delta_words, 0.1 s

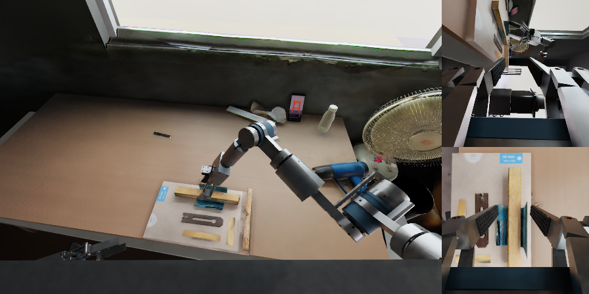R -78 740 402, -42 91 6, 15 1 99, 65. L -322 696 186, 94 0 34, -1 -100 2, 47. Base. Camera 1020, -1 77 64, 100 1 0

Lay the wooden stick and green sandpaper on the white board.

R right 3 up 39 near 1 tipaway 0 open 2 L right 0 tipaway 0 open 1
